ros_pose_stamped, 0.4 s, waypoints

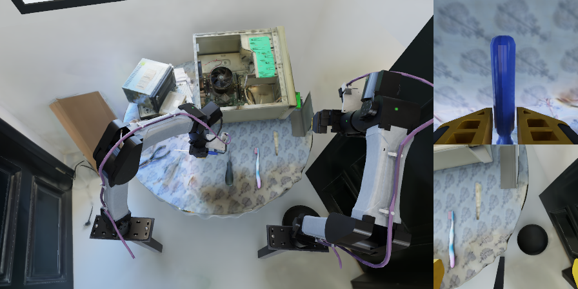R 275 -355 321, 49 -2 -87, -2 -100 1, 93. L 286 47 84, 3 -11 -99, -100 2 -3, 14. Camera -136 -10 886, 50 0 -87, 5 -100 3
right_pose: {position: {x: 0.2747, y: -0.3552, z: 0.3210}, orientation: {x: 0.967, y: -0.008, z: 0.253, w: 0.007}}
right_gripper: {position: 0.0930}
left_pose: {position: {x: 0.2862, y: 0.0467, z: 0.0842}, orientation: {x: 0.699, y: -0.713, z: 0.049, w: 0.029}}
left_gripper: {position: 0.0144}

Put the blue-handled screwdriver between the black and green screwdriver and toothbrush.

right_pose: {position: {x: 0.2747, y: -0.3552, z: 0.3211}, orientation: {x: 0.967, y: -0.008, z: 0.253, w: 0.007}}
left_pose: {position: {x: 0.2650, y: -0.0078, z: 0.0786}, orientation: {x: 0.482, y: -0.876, z: 0.020, w: 0.017}}
left_gripper: {position: 0.0000}
